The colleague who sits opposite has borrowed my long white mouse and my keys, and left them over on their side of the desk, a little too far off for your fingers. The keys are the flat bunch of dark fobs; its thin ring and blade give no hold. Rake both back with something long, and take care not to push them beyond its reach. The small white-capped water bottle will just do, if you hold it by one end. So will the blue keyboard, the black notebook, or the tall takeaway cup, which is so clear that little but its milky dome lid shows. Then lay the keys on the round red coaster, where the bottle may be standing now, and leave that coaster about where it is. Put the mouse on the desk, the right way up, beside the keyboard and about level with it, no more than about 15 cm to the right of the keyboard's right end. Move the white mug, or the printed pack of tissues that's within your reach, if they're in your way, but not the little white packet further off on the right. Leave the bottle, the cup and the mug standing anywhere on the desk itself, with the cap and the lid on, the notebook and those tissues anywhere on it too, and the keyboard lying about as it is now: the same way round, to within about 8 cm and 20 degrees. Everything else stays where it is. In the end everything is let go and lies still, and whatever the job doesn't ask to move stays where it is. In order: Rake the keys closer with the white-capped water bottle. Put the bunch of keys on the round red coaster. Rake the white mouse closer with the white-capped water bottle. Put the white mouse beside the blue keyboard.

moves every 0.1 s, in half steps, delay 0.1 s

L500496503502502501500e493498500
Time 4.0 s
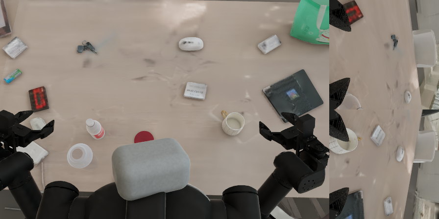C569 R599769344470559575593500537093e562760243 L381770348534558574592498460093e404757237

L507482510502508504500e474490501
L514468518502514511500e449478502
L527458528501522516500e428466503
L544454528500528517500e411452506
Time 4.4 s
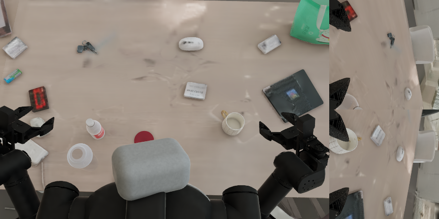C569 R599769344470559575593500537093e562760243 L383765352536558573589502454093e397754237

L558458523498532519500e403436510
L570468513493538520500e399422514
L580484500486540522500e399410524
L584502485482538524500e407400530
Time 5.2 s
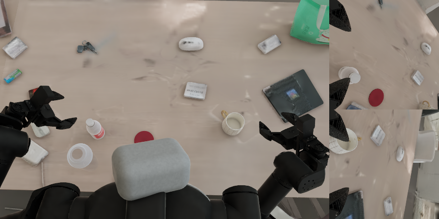C569 R599769344470559575593500537093e562760243 L412760349548579538553508416093e362720247

L530536443477520518500e474424535
L519530452482516514500e484444528
L510520470490510507500e491466516
L504510485495504504500e496486505
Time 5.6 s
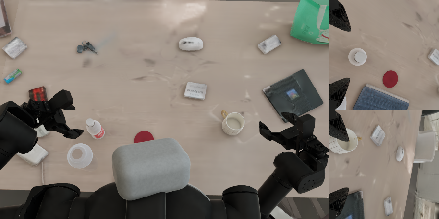C569 R599769344470559575593500537093e562760243 L418767339543588520541501409093e357706254

L501502496
hold
hold
hold
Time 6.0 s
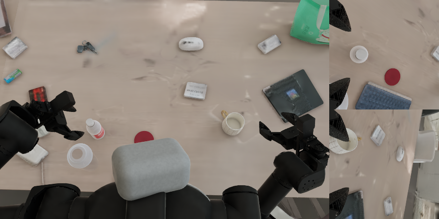C569 R599769344470559575593500537093e562760243 L419768338542589518540500408093e356704255

hold
L514520505500500500463
L525538514500500500463
L522544511500500500468
L514544508499500502483
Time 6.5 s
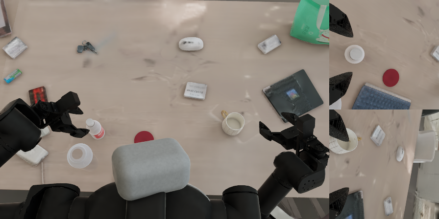C569 R599769344470559575593500537093e562760243 L422772340542589519540500408066e356703258

L513534502
L508524503
L505512504500500500460
L502504501501500498460
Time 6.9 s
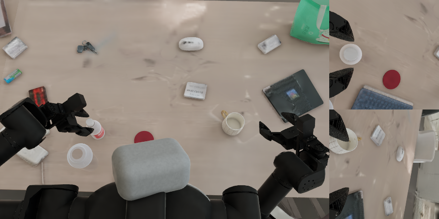C569 R599769344470559575593500537093e562760243 L425778340542589518540500408052e356701262

L499500502501500498460
L497502500500498500471
L497502500499498502473
L499502502500500500473
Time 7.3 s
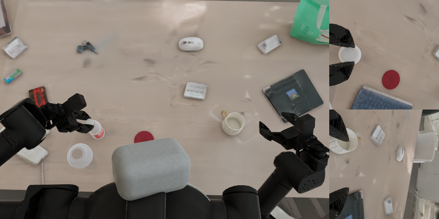C569 R599769344470559575593500537093e562760243 L425778341542589519540500408028e356701262

L500502500500500500473
L498490499
L498478499
L502462501
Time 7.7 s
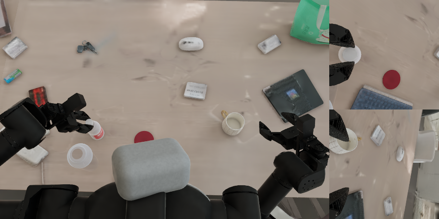C569 R599769344470559575593500537093e562760243 L424777340542589518541499409028e356701262

L502454504
L502470504
L501486506
L502496501
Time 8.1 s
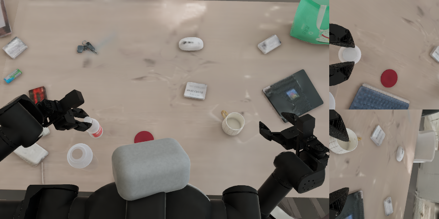C569 R599769344470559575593500537093e562760243 L424771341542589518541500409028e356699262

hold
hold
L503496502
hold
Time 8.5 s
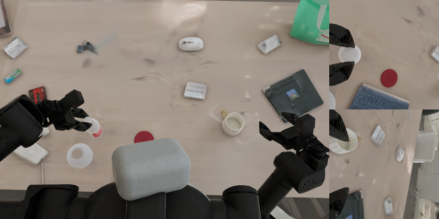C569 R599769344470559575593500537093e562760243 L424771341542589518541500409028e356699262

hold
hold
hold
L499500512503498500490e501504498
L495498544509490494490e501516498
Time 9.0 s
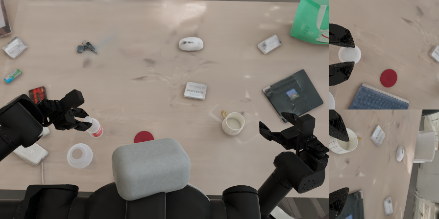C569 R599769344470559575593500537093e562760243 L425771341542589519541500409028e356699262

L488494586520478487490e507534498
L477490620526468482490e510552500
L468486646530460477490e517566508
L455486666534452475490e527574518
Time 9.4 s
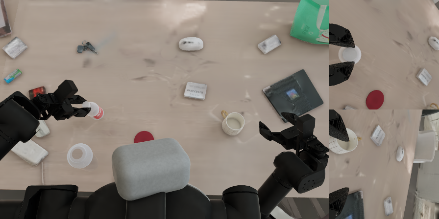C569 R599769344470559575593500537093e562760243 L421769361545580540557509418028e358707263

L447488675535448474490e534580528
L442496671532444471490e544582541
L442504664528442473490e555578554
L448514653524444475490e563570562
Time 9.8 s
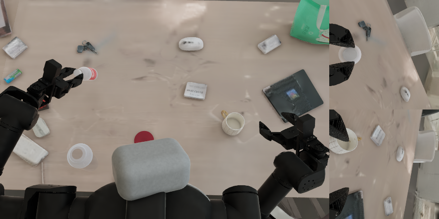C569 R599769344470559575593500537093e562760243 L408767397534558574586514450028e366722269

L463520640520446477490e570560570
L475528621514450481490e574548575
L493528602511456486490e576534575
L505522586507460490490e573522572
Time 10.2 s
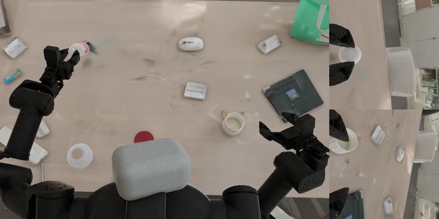C569 R599769344470559575593500537093e562760243 L398771424508544590599505489028e379733282

L516516569506466492490e566512565
L520508553505474494490e556504552
L518508536502482497490e543500540
L512502521501490498490e526498525
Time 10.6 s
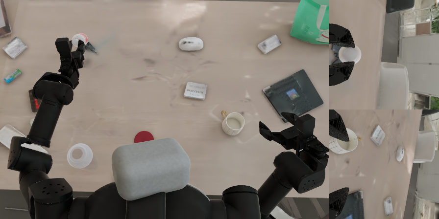C569 R599769344470559575593500537093e562760243 L400775437488540591599500513028e391736294

L507498510e512498511
L502496504
L500496503
L500496503
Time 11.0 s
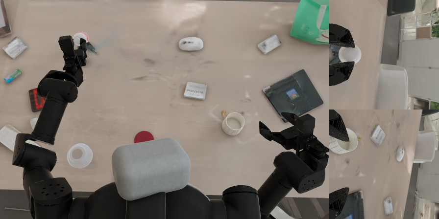C569 R599769344470559575593500537093e562760243 L400775438486540590599500516028e394736296

L503496502
L503498502
hold
hold
hold
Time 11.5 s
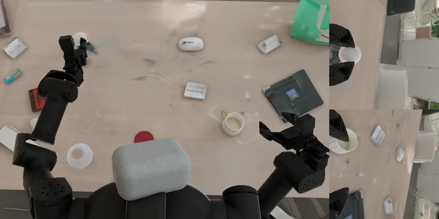C569 R599769344470559575593500537093e562760243 L401775438486540591599500516028e395736297

hold
L500502517497500500490
L499504534
L500510537
L497522530
L498530516
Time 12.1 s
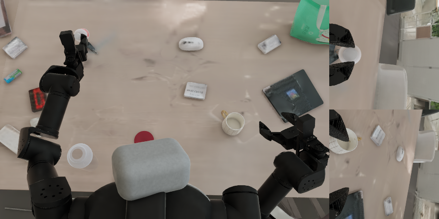C569 R599769344470559575593500537092e562760243 L400776445486541590599500515028e399734302

L498528506
L499522502
L499518502
L502508494
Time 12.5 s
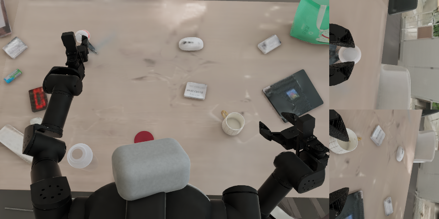C569 R599769344470559575593500537092e562760243 L400781446486541590599500516028e402734304

L505502484
L506504475
L503504470
L505504466
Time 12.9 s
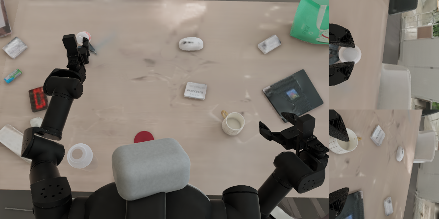C569 R599769344470559575593500537092e562760243 L401781443486541590599500516028e400735301

L505502466
L506504465500502500490
L505502464
L503504462
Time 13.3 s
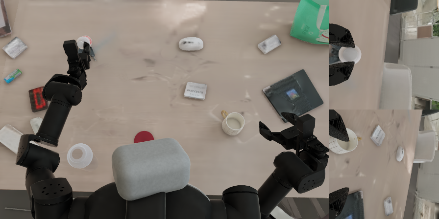C569 R599769344470559575593500537092e562760243 L403781437486541590599500515028e396738295

L505504464
L505504464
L505504464
L504502465
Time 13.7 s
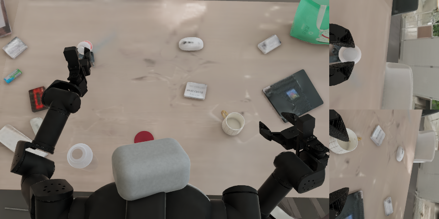C569 R599769344470559575593500537092e562760243 L404782430486541590599500515028e392740289

L505502464
L505502464
L505504464
L504502465
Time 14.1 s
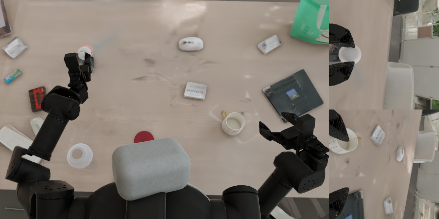C569 R599769344470559575593500537092e562760243 L405782423486541590599500515028e388742283

L504502465
L505502464
L505502464498502499490
L506502465
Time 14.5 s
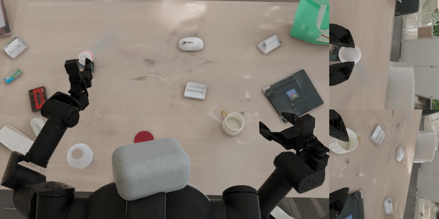C569 R599769344470559575593500537092e562760243 L407782416487541590599500515028e385742278

L504500465
L506502469
L504502475
L499486494
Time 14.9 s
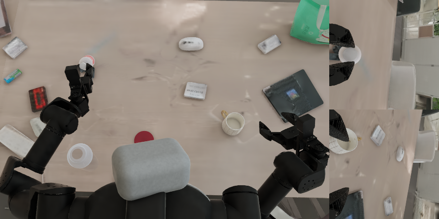C569 R599769344470559575593500537092e562760243 L408782410487541590599499514028e382742274

L499472512
L497442520
L498418519
L498440513
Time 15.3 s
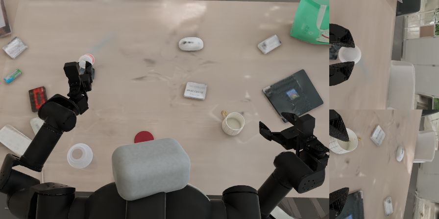C569 R599769344470559575593500537092e562760243 L408776411487543590599499514028e382740275

L497474508
hold
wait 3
L511504498498502499490e500500503
L547514500494508495490e508498519
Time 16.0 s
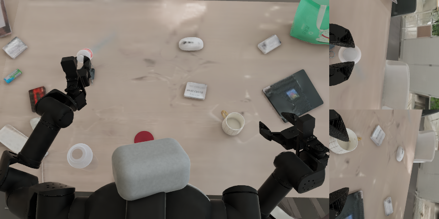C569 R599769344470559575593500537092e562760243 L408770412488541590599499514028e381739278

L599522504486516489490e518496539
L650522503481524486490e533494560
L689514494476532485490e542486574
L714508478471538488490e548476586
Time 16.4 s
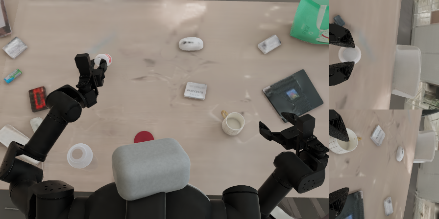C569 R599769344470559575593500537092e562760243 L431776411503553585600492502028e385737286

L723496459472544494490e553462592
L717486440474550501490e555448594
L692484421474552508490e554436591
L656482412475550516490e556424585
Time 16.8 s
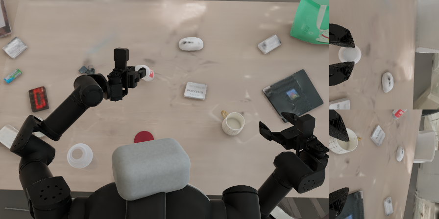C569 R599769344470559575593500537092e562760243 L476776400530570565595485472028e396729303

L618480413480546523490e554418575
L579480422485540526490e549416562
L544486431490532527490e541420548
L521488448492526524490e534430535
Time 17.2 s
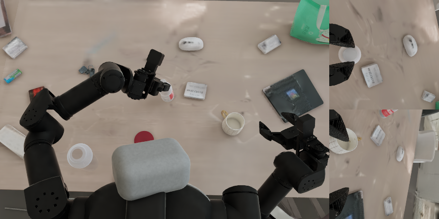C569 R599769344470559575593500537092e562760243 L498773381536583542584492446028e406714317

L506492465494518521490e528446523
L499494484498510513490e518466513
L499496494499504504490e508486506
hold
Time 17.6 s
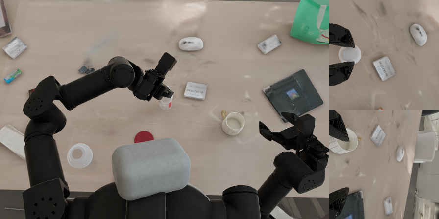C569 R599769344470559575593500537092e562760243 L500772375530589535577499437028e410705322

hold
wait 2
L500514500
L500530500
L500532497
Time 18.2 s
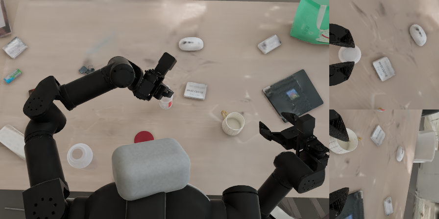C569 R599769344470559575593500537092e562760243 L500773375530589535578499437028e410705322

L501526496
L501516498
L501512496
L502508497500502500528
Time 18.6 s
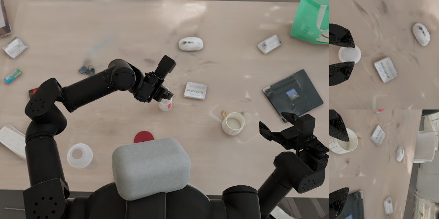C569 R599769344470559575593500537092e562760243 L500777375530589535578499437028e410707321

L501504498500502500528
L500504497500500500525
L500504497500500500511
L501504496
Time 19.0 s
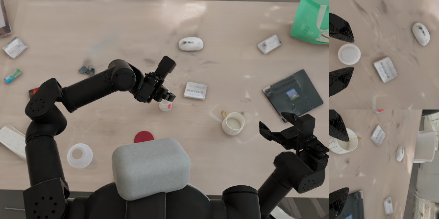C569 R599769344470559575593500537092e562760243 L500778375530589535577499437053e410707321

hold
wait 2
L495482494500500500505
L488464486500500500506
L487432488
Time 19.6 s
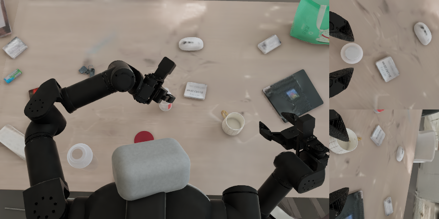C569 R599769344470559575593500537092e562760243 L499777373530589535577499437057e409706321

L486410489
L494438498
L499476504
hold
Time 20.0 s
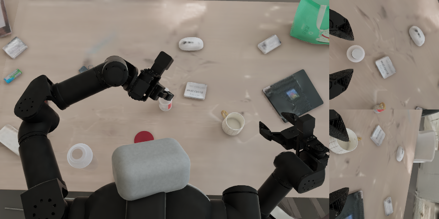C569 R599769344470559575593500537092e562760243 L497764371530589535577499437060e406702321

hold
L491506516501494498500e497504498
L462522554499482494500e483520490
L413550600498464489500e467540478
L352580631500448487500e449554464
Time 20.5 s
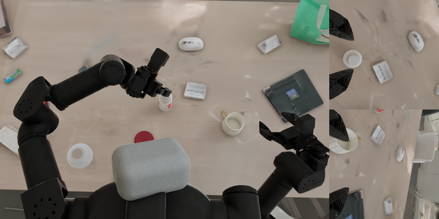C569 R599769344470559575593500537092e562760243 L492767379530587538582497443060e404704319

L295610634500440493500e440560453
L248628613500440497500e441558446
L224632575499444504500e443552442
L228620536498450509500e449542444
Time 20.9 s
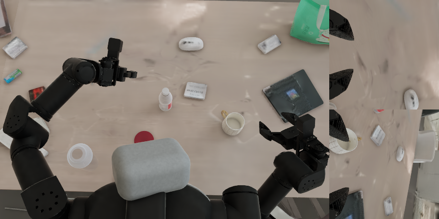C569 R599769344470559575593500537092e562760243 L448789404516586549598494479060e393715311

L278594506498464509500e459528454
L358558493498478506500e474516471
L445522494499490502500e491506488
L493502500
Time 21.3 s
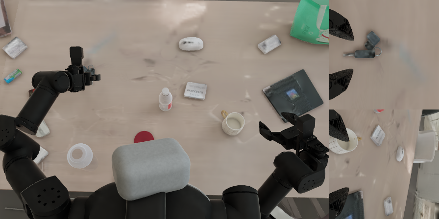C569 R599769344470559575593500537092e562760243 L409806406499586550600500501060e386720303

hold
hold
hold
L502516511500500500483
L503532520500502500483
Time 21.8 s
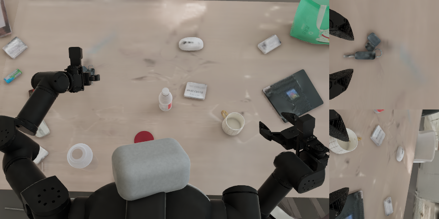C569 R599769344470559575593500537092e562760243 L409806407499586550600500502059e386721303

L503542522500502500487
L499542524500500500495
L499526514
L500516510
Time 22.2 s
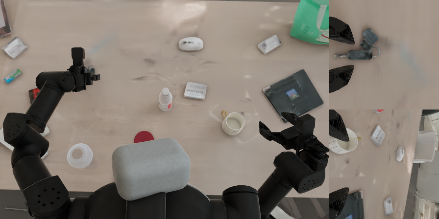C569 R599769344470559575593500537092e562760243 L410814411500586550600499501044e392722307

L500516513
L500512507499500502460
L500504503499500502460
L499498502502500501466
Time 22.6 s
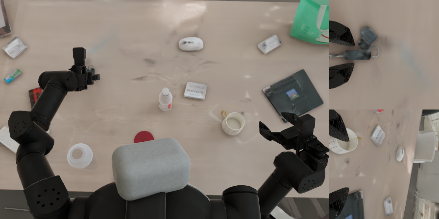C569 R599769344470559575593500537092e562760243 L409816413500586550600500501028e396722308

L500502500500500500480
L500502500500500500480
L498500499500500500480
L501488498
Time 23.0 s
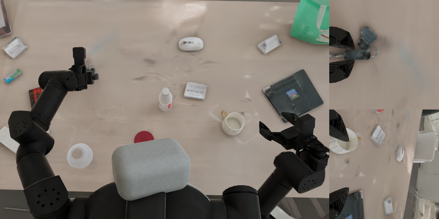C569 R599769344470559575593500537092e562760243 L410816413500586551600500501021e396722309

L500478500
L500464503
L499452504
L500466507
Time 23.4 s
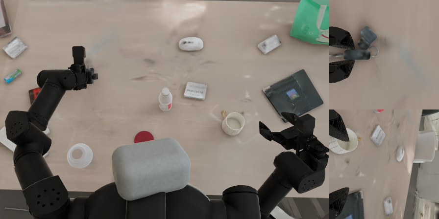C569 R599769344470559575593500537092e562760243 L409812412499587550600500501021e394721308

L500484507
L500496503
L502496501
L502496501
